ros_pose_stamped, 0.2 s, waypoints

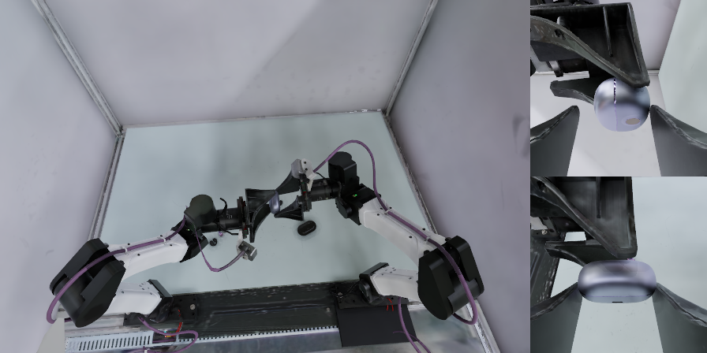R 213 -46 228, -1 99 -14, 100 1 -1, 64. L 210 -29 238, 5 -100 -1, -1 1 -100, 66. Camera -186 2 956, 56 -3 -83, -7 -100 -2
right_pose: {position: {x: 0.2133, y: -0.0460, z: 0.2280}, orientation: {x: -0.533, y: -0.534, z: -0.461, w: 0.468}}
right_gripper: {position: 0.0641}
left_pose: {position: {x: 0.2103, y: -0.0294, z: 0.2381}, orientation: {x: -0.022, y: 0.710, z: -0.703, w: 0.016}}
left_gripper: {position: 0.0659}

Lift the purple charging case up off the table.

right_pose: {position: {x: 0.2132, y: -0.0458, z: 0.2284}, orientation: {x: -0.533, y: -0.534, z: -0.461, w: 0.468}}
right_gripper: {position: 0.0230}
left_pose: {position: {x: 0.2053, y: 0.0033, z: 0.2310}, orientation: {x: -0.020, y: 0.716, z: -0.697, w: 0.010}}
left_gripper: {position: 0.0661}
